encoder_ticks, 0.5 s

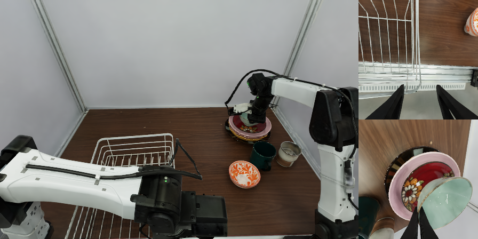R joints 11 121 104 -56 6 -65, 475 -326 112, 31 -5 -95, 92 -25 31, 3. L joints -94 110 98 -73 -19 -99, 27 13 154, 31 -10 -95, 7 -99 13, 58. Camera -170 11 657, 77 0 -63, -1 -100 -1
2174,3426,3236,1411,2113,1310,3,977,3304,3168,1213,1836,926,58

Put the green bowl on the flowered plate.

2173,3431,3251,1390,2104,1309,0,977,3304,3168,1213,1837,926,57
